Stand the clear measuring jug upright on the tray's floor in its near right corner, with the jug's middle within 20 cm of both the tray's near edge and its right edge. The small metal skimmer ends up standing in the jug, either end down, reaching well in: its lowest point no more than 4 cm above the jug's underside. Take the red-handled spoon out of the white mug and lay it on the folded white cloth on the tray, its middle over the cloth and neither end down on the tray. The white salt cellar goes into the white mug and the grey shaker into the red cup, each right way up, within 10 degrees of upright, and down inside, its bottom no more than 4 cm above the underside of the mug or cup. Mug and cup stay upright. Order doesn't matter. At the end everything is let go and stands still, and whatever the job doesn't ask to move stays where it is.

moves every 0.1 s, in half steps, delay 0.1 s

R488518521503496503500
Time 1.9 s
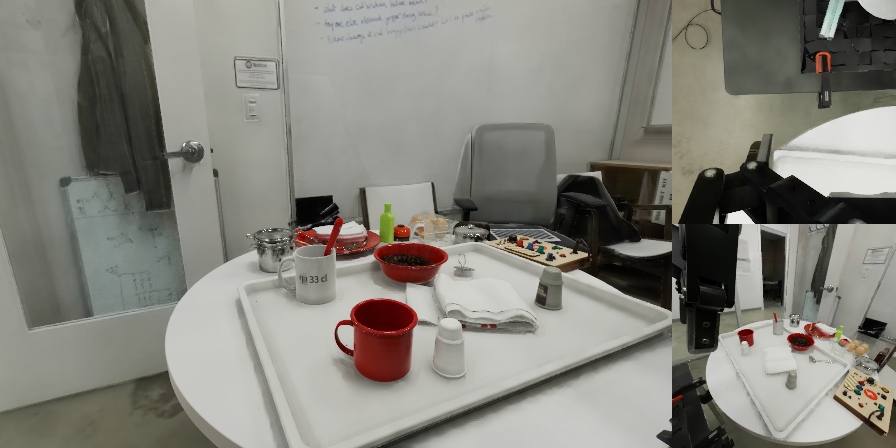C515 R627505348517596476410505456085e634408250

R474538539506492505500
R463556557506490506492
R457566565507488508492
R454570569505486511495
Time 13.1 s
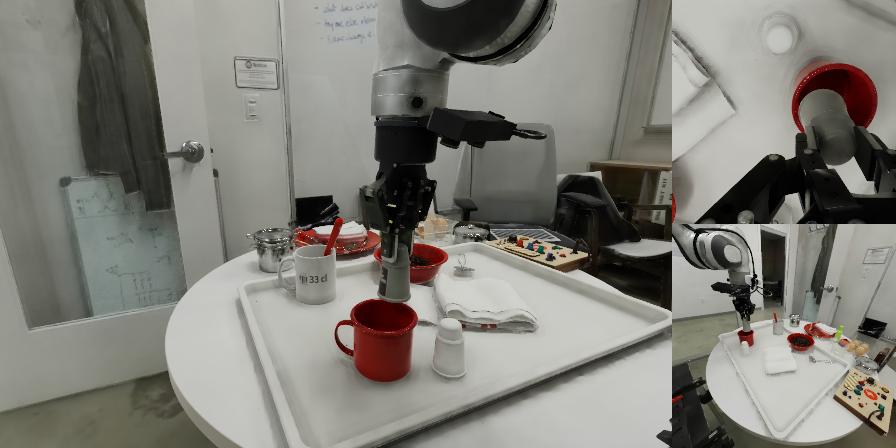C515 R518542358496600500428497430028e597409300

R492494488499504490490
R494494487499504490490
R494494487499502490490
R499494490501502491490
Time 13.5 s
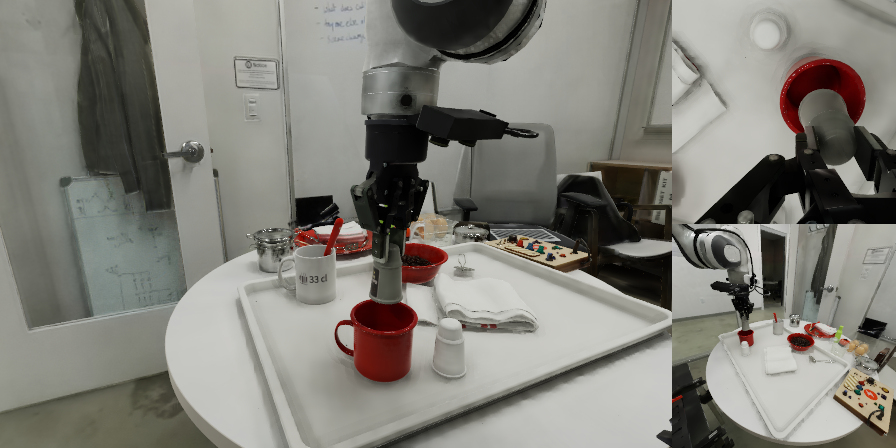C515 R516541357496600500428497430028e596409300

R505494494501502491490
R509494495501502491490
R510494497501504491490
R511494496501504491490
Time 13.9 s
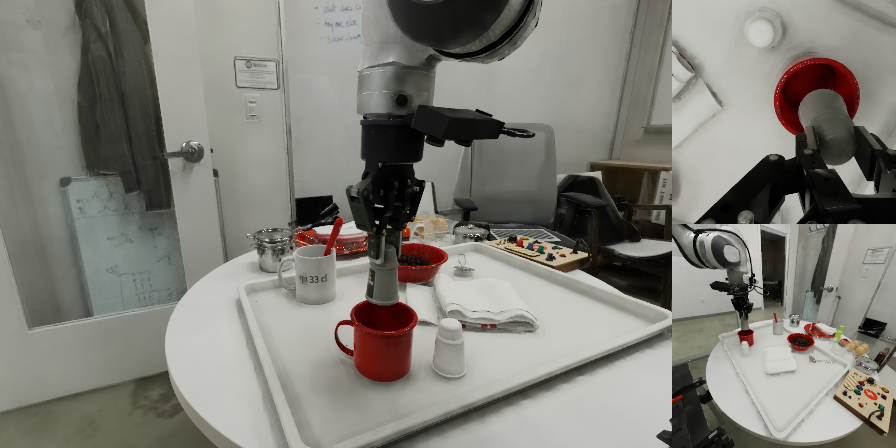C515 R514541356496600500428497430028e596409300

R510494497500502492490
R510494497500502492490
R508494500
R506496500
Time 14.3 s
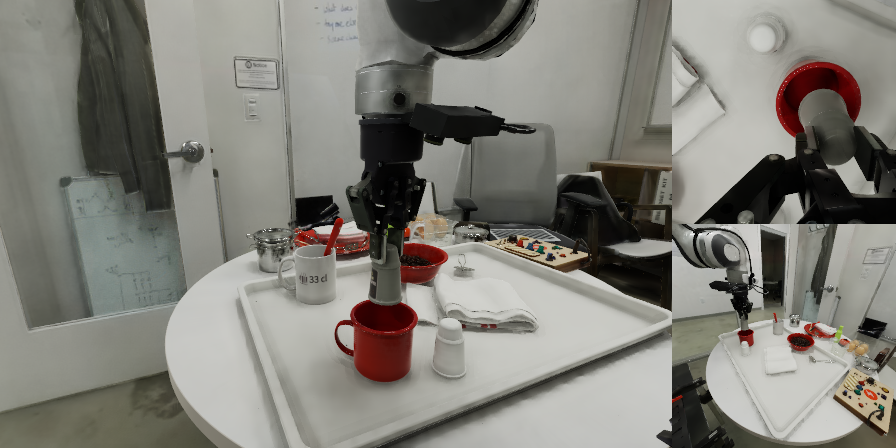C515 R515541356499600500428499431028e596409300

R504498501
R504500501
hold
hold
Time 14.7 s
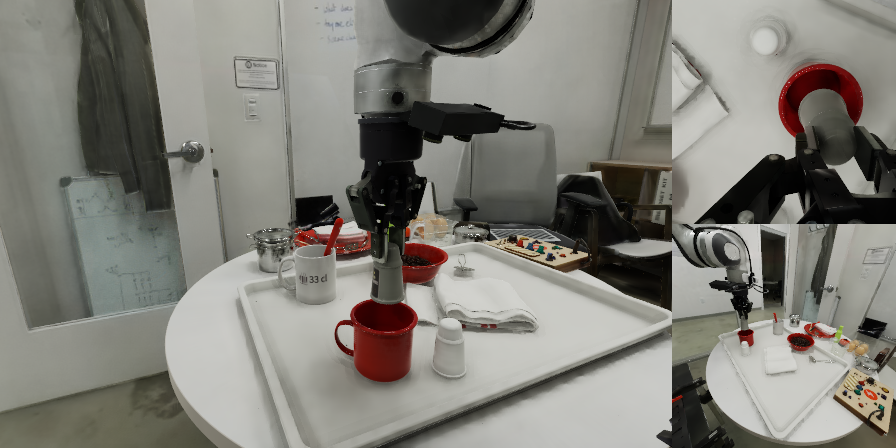C515 R515541356500600500427500431028e595409300

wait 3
R492520500
R484542503
R483568505
R481588508
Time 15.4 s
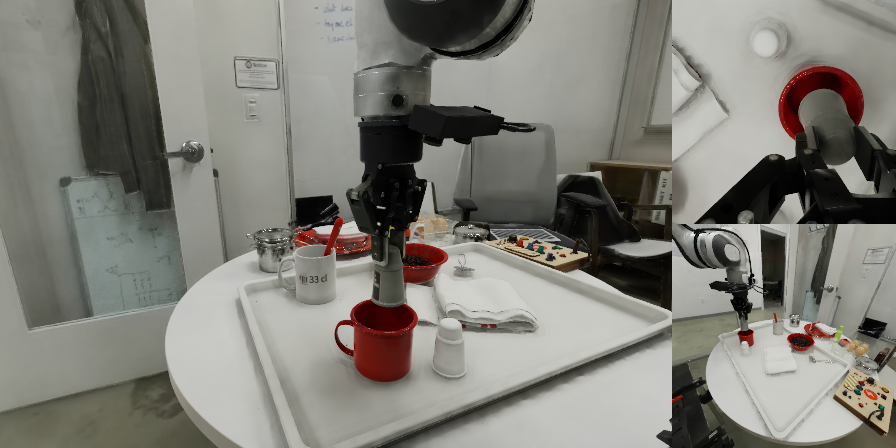C515 R516543356501600499428501431028e594410301

R480598510
R481594512
R481576512
R481560512
